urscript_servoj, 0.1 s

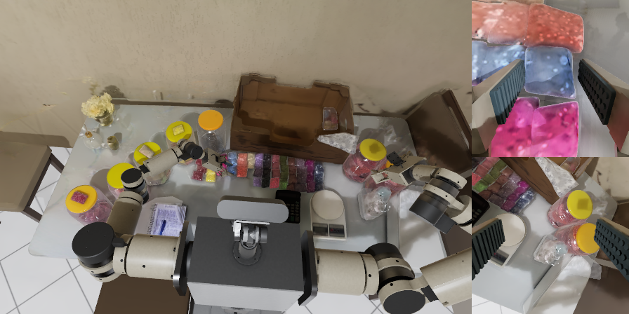R joints 66 42 158 112 104 -81 -157, 335 -437 461, 57 -1 -82, 50 -79 35, 76. L joints 8 89 -1 -47 -108 50 48, 513 81 23, 10 -64 -76, -99 -15 0, 47. Camera -172 32 1280, 52 2 -86, 8 -100 2
servoj([1.1470, 0.7350, 2.7502, 1.9619, 1.8155, -1.4154, -2.7446]) # right
rq_move(0) # right
servoj([0.1422, 1.5463, -0.0189, -0.8234, -1.8876, 0.8754, 0.8313]) # left
rq_move(96) # left

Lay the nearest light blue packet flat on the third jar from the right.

servoj([0.1433, 1.5471, -0.0192, -0.8212, -1.8884, 0.8745, 0.8338]) # left
rq_move(247) # left
